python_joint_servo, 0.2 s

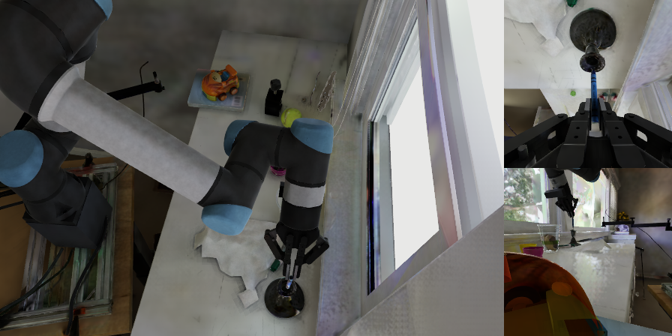R joints -195 -63 94 -130 -129 255, 629 -195 180, -5 -64 -77, 100 -7 0, 8. Camera 567 -425 933, -4 52 -85, 100 8 0
arm.servo_j([-3.410, -1.099, 1.645, -2.276, -2.251, 4.458])
arm.gripper.move(0.008)

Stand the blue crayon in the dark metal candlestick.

arm.servo_j([-3.410, -1.070, 1.673, -2.333, -2.251, 4.458])
arm.gripper.move(0.000)
